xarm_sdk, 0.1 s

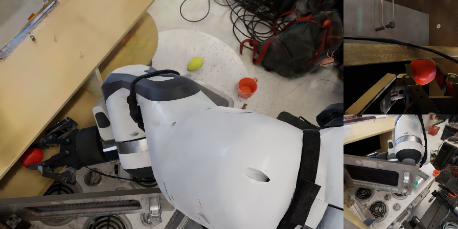R 719 183 267, 73 62 -31, -65 76 0, 37. Camera 363 206 970, 23 -34 -91, -82 -57 0
arm.set_servo_cartesian([719.2, 182.6, 266.9, -179.9, 72.2, -139.7])
arm.set_gripper_position(358)

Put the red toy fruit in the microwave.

arm.set_servo_cartesian([724.3, 186.7, 265.2, -180.0, 72.1, -139.7])
arm.set_gripper_position(3)
